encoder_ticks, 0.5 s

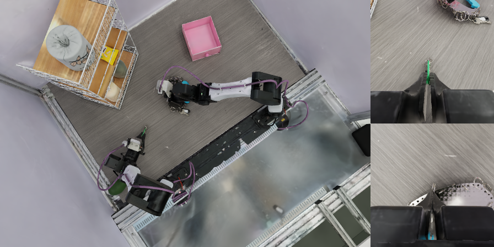R joints 48 113 70 4 3 3, 346 74 52, 55 54 -63, 69 -72 -2, 2. L joints 29 90 26 -4 75 66, 272 277 41, 55 -80 -24, -82 -57 2, 3. Camera 90 154 1181, 9 -6 -99, -58 -81 0
2599,3335,2848,2093,2085,2087,2,2379,3076,2341,2007,2899,2803,3

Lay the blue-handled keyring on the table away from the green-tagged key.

2591,3354,2849,2076,2085,2081,0,2377,3091,2339,2004,2906,2825,0
